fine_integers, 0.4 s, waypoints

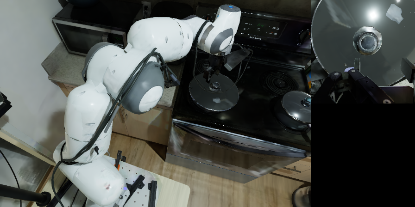R 596 -322 222, -1 -9 -100, -88 48 -3, 68. Camera -63 -241 892, 52 17 -83, 32 -95 0
59609,-32228,22177,15688,-26520,1069,6834

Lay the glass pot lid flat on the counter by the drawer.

59846,-35199,22642,15367,-27387,-12,6863
